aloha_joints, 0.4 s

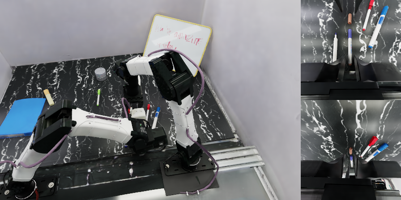R joints 31 110 79 -56 2 34, 288 -118 43, 7 -1 -100, -5 -100 1, 34. L joints -85 129 94 -51 -50 -81, 140 -118 19, 76 1 -65, 0 -100 -2, 30. Camera -304 -102 765, 66 -10 -75, -15 -99 0
[-1.482, 2.259, 1.646, -0.887, -0.867, -1.419, 0.34, 0.543, 1.923, 1.381, -0.972, 0.037, 0.599, 0.39]

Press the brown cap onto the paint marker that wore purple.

[-1.481, 2.127, 1.557, -0.855, -0.861, -1.392, 0.35, 0.543, 1.949, 1.295, -0.859, 0.039, 0.603, 0.39]
